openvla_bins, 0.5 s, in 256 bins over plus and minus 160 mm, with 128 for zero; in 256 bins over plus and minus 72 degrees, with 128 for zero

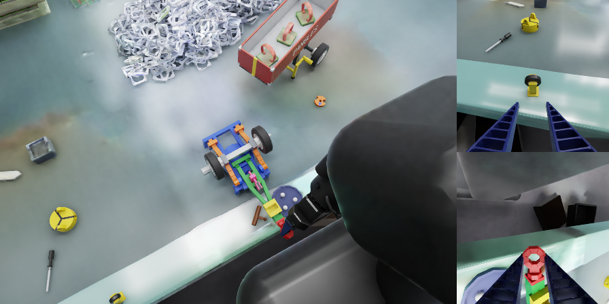R 145 194 850, -35 68 64, -74 22 -64, 31. L -235 371 795, -54 -45 71, 78 -59 21, 42. Camera 918, 0 -35 -94

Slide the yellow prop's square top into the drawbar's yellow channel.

128 128 128 128 128 128 0 117 118 141 128 127 129 104
